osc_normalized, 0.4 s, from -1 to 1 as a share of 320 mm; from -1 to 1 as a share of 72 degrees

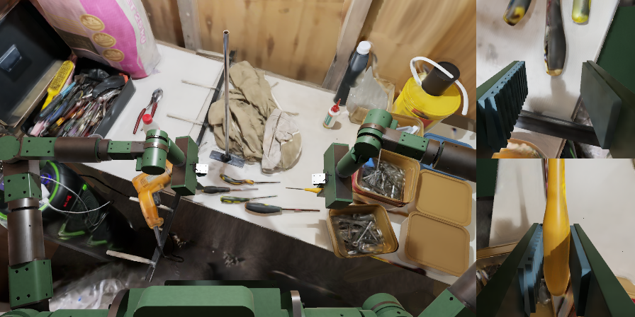R 353 -305 164, 2 8 -100, 100 -8 2, 17. L 413 54 90, 0 -28 -96, -100 1 0, 38. Camera 36 -49 1034, 43 -2 -90, 0 -100 2

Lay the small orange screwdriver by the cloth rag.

[0.041, -0.025, -0.108, -0.011, 0.010, -0.059, 1.00, 0.000, 0.000, 0.000, 0.000, 0.000, 0.000, 0.11]
